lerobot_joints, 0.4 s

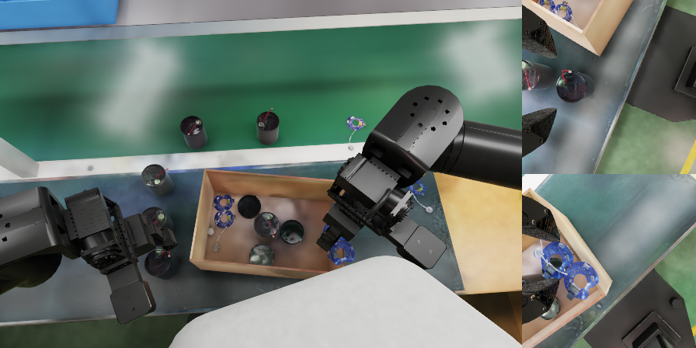R joints -79 -45 88 -114 21 -64 83, 294 -130 176, -1 0 -100, -70 72 0, 48. L joints -62 80 -80 -137 -22 -8 -79, 273 240 158, -1 -1 -100, -37 93 0, 65. Camera 148 28 861, 38 -2 -93, -7 -100 0
{"right_j1.pos": -79.3, "right_j2.pos": -44.6, "right_j3.pos": 88.3, "right_j4.pos": -114.1, "right_j5.pos": 21.0, "right_j6.pos": -64.0, "right_j7.pos": 82.7, "right_grip.pos": 52, "left_j1.pos": -62.4, "left_j2.pos": 80.3, "left_j3.pos": -80.3, "left_j4.pos": -137.4, "left_j5.pos": -21.9, "left_j6.pos": -7.8, "left_j7.pos": -79.4, "left_grip.pos": 70}

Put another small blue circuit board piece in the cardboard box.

{"right_j1.pos": -80.0, "right_j2.pos": -41.6, "right_j3.pos": 88.7, "right_j4.pos": -112.5, "right_j5.pos": 20.8, "right_j6.pos": -65.3, "right_j7.pos": 82.8, "right_grip.pos": 47, "left_j1.pos": -61.6, "left_j2.pos": 81.1, "left_j3.pos": -81.2, "left_j4.pos": -137.2, "left_j5.pos": -24.9, "left_j6.pos": -9.8, "left_j7.pos": -78.0, "left_grip.pos": 69}
